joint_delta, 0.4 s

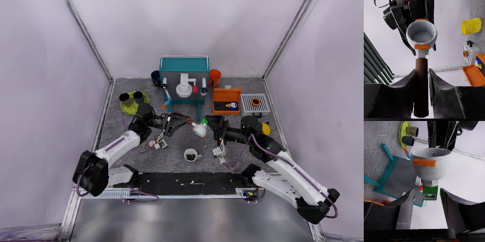R joints 39 41 46 -24 -26 -109, 194 -80 305, 37 88 -29, -5 33 94, 52. L joints -29 70 39 30 76 105, 202 14 304, -26 -97 1, 24 -7 -97, 22. Camera -171 29 951, 50 1 -87, 0 -100 -1

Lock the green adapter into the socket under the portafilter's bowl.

R501502501510497509499 L500500500500500500478
